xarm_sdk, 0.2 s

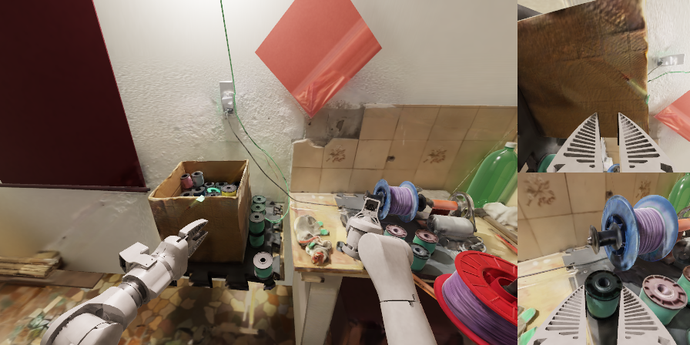R 494 -369 92, 73 -47 -49, -54 -84 -1, 58. L 366 198 182, 93 -31 -18, 14 -14 98, 31. Base. Camera -118 27 614, 89 0 -45, 0 -100 0
right.set_servo_cartesian([493.7, -369.1, 92.4, -179.0, -60.6, -33.8])
right.set_gripper_position(407)
left.set_servo_cartesian([366.3, 198.2, 182.2, 100.1, -5.0, 70.7])
left.set_gripper_position(222)
base.move(0.0, 0.0, 0.0)

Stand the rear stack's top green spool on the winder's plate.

right.set_servo_cartesian([493.6, -369.5, 87.8, -179.0, -60.7, -33.8])
right.set_gripper_position(364)
left.set_gripper_position(224)
